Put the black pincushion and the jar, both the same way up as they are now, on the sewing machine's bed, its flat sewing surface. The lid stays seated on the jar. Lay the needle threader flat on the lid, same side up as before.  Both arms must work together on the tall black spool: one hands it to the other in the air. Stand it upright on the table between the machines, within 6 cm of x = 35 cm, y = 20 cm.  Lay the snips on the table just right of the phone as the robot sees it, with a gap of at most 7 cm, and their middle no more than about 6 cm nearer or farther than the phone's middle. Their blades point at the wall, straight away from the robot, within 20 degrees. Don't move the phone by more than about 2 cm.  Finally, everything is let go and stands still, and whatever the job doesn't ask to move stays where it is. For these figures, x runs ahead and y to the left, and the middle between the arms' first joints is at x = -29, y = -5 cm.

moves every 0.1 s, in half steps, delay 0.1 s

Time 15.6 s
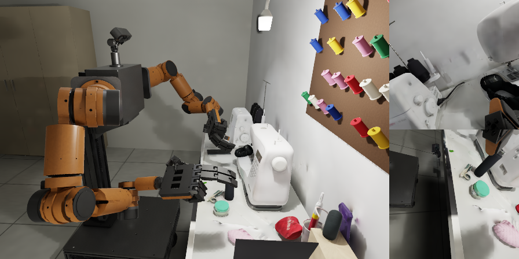C520 R510631451549571550434493574150e412607391 L552629567587547512524478406111e491608678

R537502570492474503500e552496498
R548500597488464503500e574492497
R554500612484458504500e591484499
R554502616478454505500e600474498
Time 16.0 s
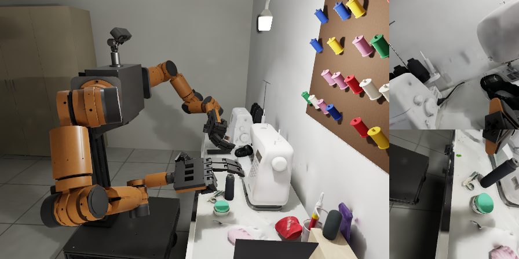C520 R518633468535576555419495559150e424606391 L552629567587547512524478406111e491608678

R551504609472454505500e604462497
R547504593468454504500e604450497
R545508571464458504500e596440496
R546508545462464505500e588432497
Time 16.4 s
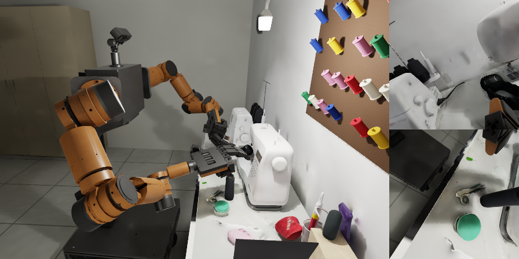C520 R528635490512589544404500527150e445597390 L552629567587547512524478406111e491608678

R543506519464470504500e574428495
R542502499464476504500e560430495
R539500485468482506500e546436495
R500500500500500500500
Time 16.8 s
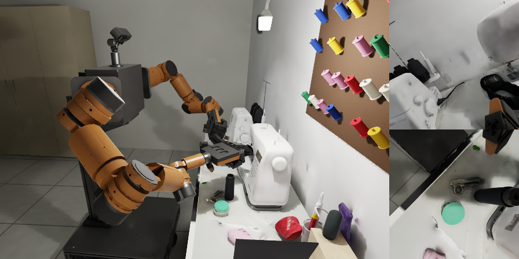C520 R535637494501597523400500507150e458586389 L552629567587547512524478406111e491608678

R500500500500500500500
R498528496485490510500
R510498497
hold
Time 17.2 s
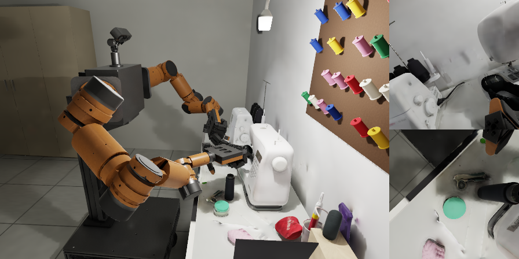C520 R536638494499598519400498504150e462581389 L552629567587547512524478406111e491608678

hold
hold
R500500498500500500470
R502500496500500500470
R505502491494490501475
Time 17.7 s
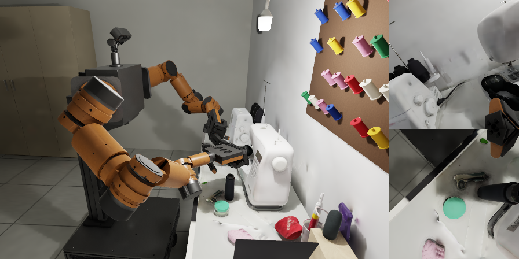C520 R536638494499598519400498504120e462580389 L552629567587547512524478406111e491608678

R507504489490480503475
R516508486494488501484
R520514485498498498485
R511512491
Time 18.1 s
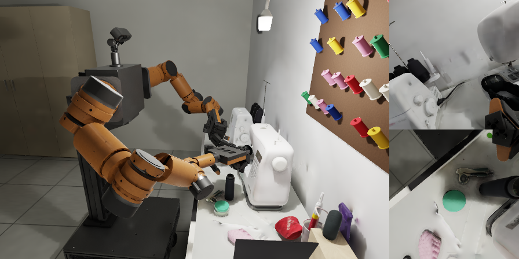C520 R538640492496599515400496495080e463577388 L552629567587547512524478406111e491608678

R507514495
R510522497
R510524497
R504524498
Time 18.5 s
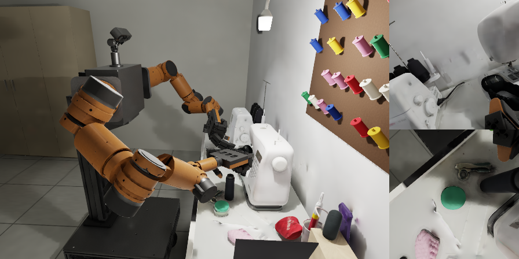C520 R540644491496599515400496495081e464577389 L552629567587547512524478406111e491608678

R500526500
R498530500
R500522500
R500508500500500500482
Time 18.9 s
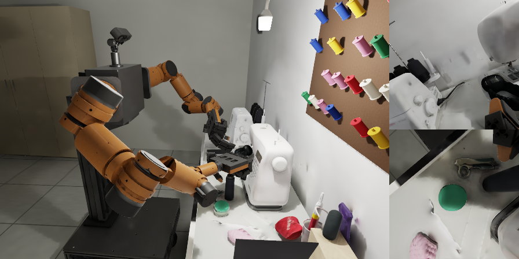C520 R540649491496599515400496495080e465579391 L552629567587547512524478406111e491608678

R502502500500500500482
R502500500500500500485
R502500500500500500485
R502500500500500500483
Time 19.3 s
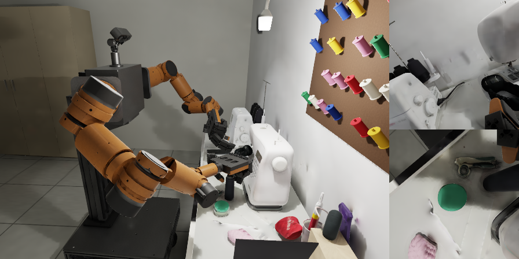C520 R541650490496599515400496496048e465579392 L552629567587547512524478406111e491608678

R502500500500500500484
R502500500500500500482
R504500502500500500485
R504500502500500500492
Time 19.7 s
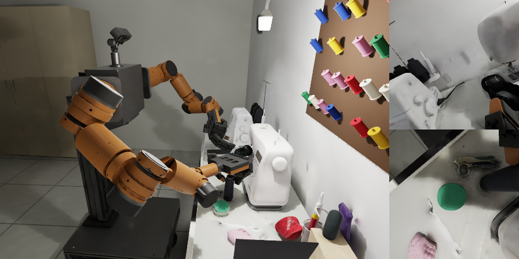C520 R541650491496599515400496496021e466579392 L552629567587547512524478406111e491608678

hold
R498488500
R494478501
R494472501
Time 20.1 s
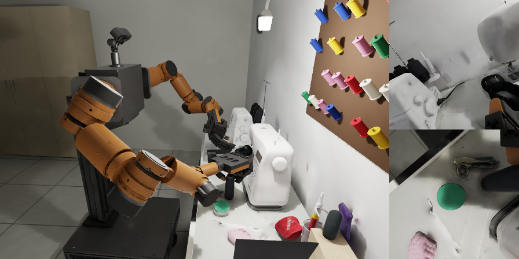C520 R541648491496599515400497496018e466579391 L552629567587547512524478406111e491608678

R494472501
R494472499
R496482498
R492484501e489504491
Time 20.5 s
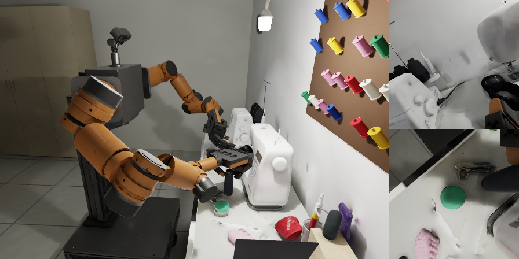C520 R540643491496599515400496496018e464577389 L552629567587547512524478406111e491608678

R486480502e486504488
R484478502
R486476502
R492486501
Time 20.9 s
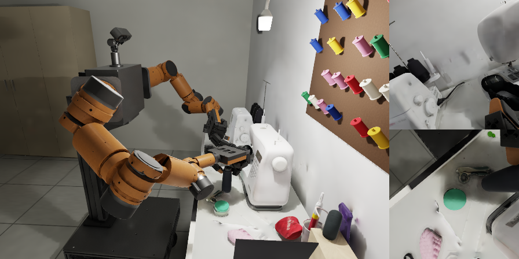C520 R537638491496599514400497496018e462577387 L552629567587547512524478406111e491608678

hold
hold
hold
L498504500502502498500e500500500
L493512495503508496500e500500498
